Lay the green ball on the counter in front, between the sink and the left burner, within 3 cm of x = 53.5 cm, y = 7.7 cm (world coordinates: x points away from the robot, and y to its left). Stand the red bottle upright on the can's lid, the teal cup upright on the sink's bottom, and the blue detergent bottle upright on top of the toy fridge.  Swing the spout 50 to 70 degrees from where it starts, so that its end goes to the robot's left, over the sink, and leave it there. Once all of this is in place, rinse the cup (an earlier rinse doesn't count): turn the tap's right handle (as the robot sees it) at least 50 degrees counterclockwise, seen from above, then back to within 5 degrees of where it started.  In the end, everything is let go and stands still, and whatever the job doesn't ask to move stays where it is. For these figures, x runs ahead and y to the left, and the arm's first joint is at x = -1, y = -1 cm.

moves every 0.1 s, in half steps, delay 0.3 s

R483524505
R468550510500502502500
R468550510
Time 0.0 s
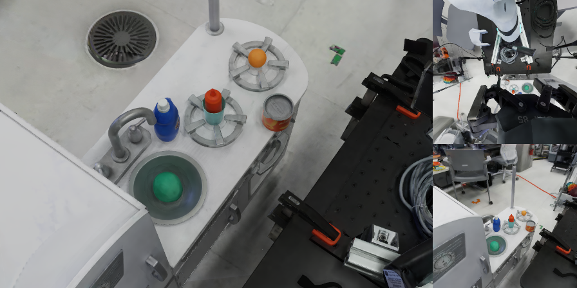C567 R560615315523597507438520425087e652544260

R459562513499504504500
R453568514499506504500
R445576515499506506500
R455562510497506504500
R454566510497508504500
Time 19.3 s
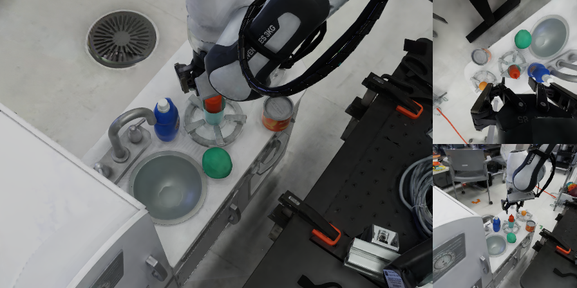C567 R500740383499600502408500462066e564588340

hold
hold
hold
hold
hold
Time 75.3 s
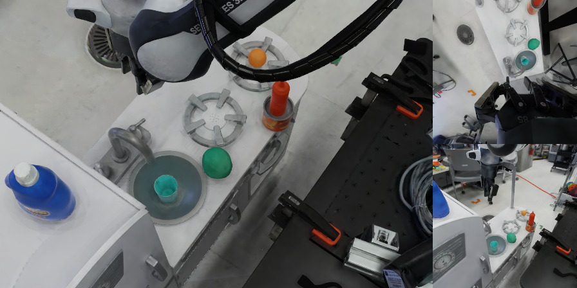C567 R467705366488599498560505420044e566574334

R476578518498484512500
R473582515498490512500
R470586511498494510500
R466594508498496510500
R468580509499498508500
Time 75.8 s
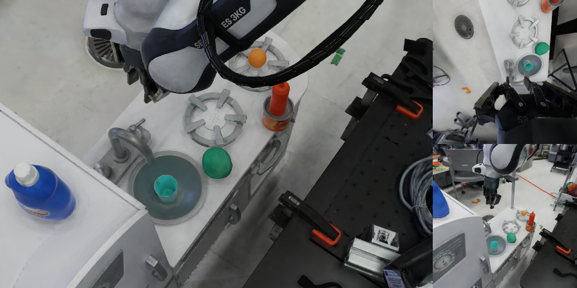C567 R467721369486599496568507427044e563586339

R464586506499498508500
R462584505501498508500
R462582505501498506500
R466576506503500507500
R470560509503500507500
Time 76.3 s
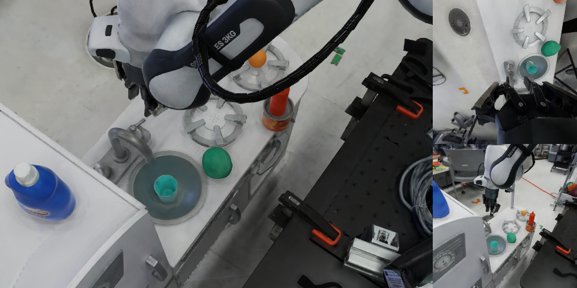C567 R465734369485599494568506427044e561597341

R474550512503500507500
R476542512503498507500
R479536515503498507500
R481534513503498507500
R484530511
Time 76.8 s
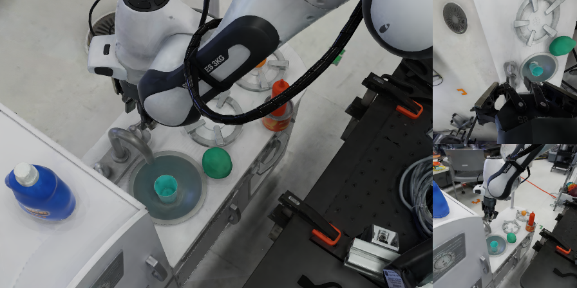C567 R462745368484599493568506427044e558608340

R484530509
R484528507
R484526507
R486522508
R488516510
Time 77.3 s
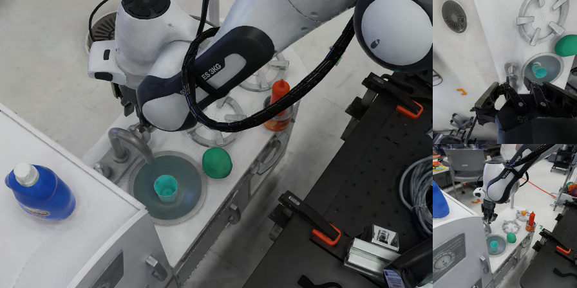C567 R461750368484598493568507427044e557614340

R490512510
R490508510
R492508509
R493506507
R495506505
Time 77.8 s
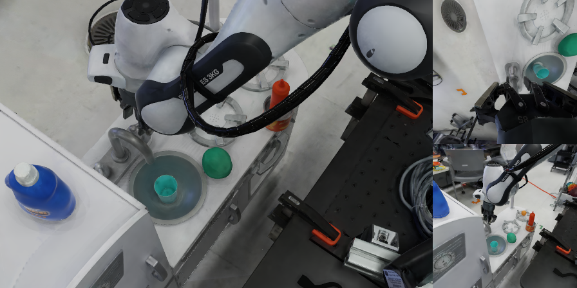C567 R460752368483598494568507427044e557616339

R496504501
hold
hold
hold
hold
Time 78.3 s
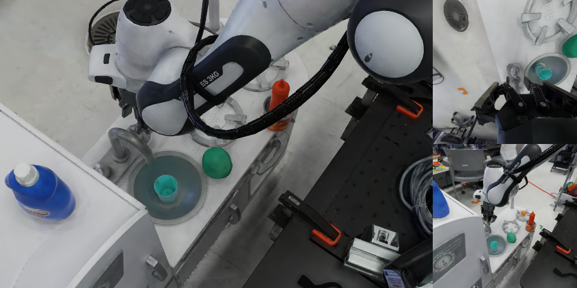C567 R459753369481598495569509428044e557618339

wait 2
R500512500
R498522498
R496524497
R494528497
R492528499
R492526501
R494522501
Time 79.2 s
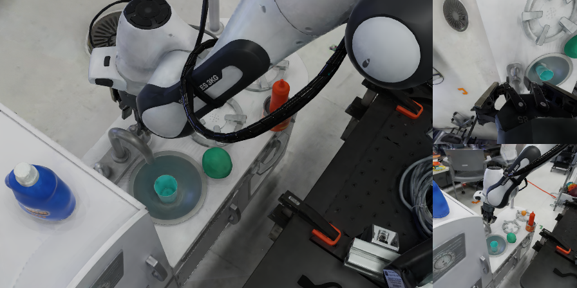C567 R459755369481598495569509428044e557620338

R494522501
R494522499
R494522499
R496518499
R498512500
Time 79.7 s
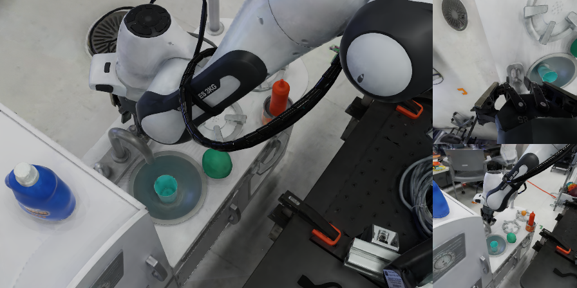C567 R458759369481598495569510428044e556624337

R500508500
hold
hold
R502502498497500495460
R502500498499500496460
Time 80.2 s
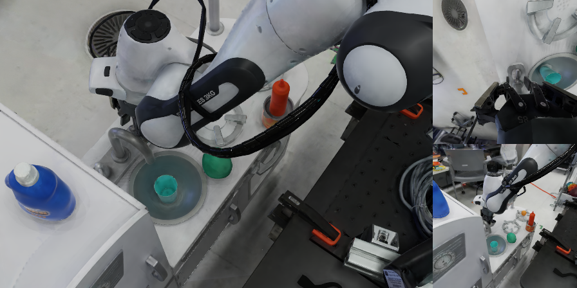C567 R457761369480598496569511428044e556628336

R500500498498500498460
R500500498498500500469
R500500500500500500479
R500500502500500502480
R500500502500500502480
